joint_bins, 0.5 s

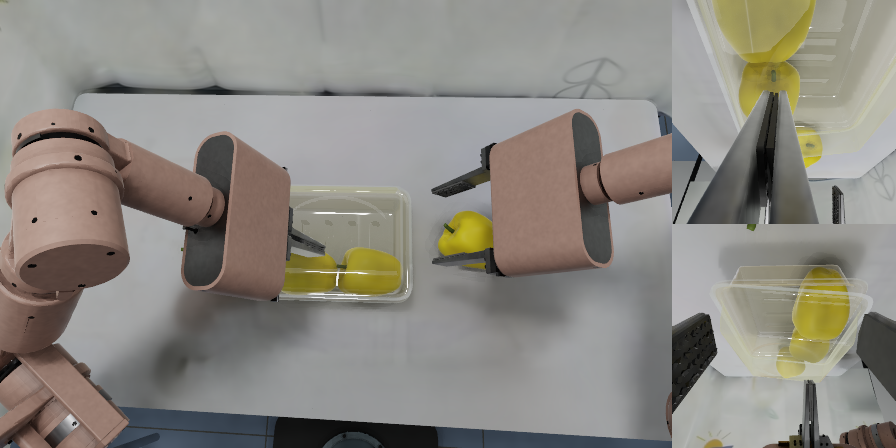R joints -54 90 91 -90 43 119 113, 456 -114 136, -1 60 -80, -100 -1 0, 82. L joints -126 -106 131 -100 -33 114 -156, 420 50 132, 0 -42 -91, 100 2 0, 0. Camera 292 -22 711, 27 7 -96, 5 -100 -6

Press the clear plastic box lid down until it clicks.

128 128 128 128 128 128 128 255 137 131 133 127 133 122 131 0
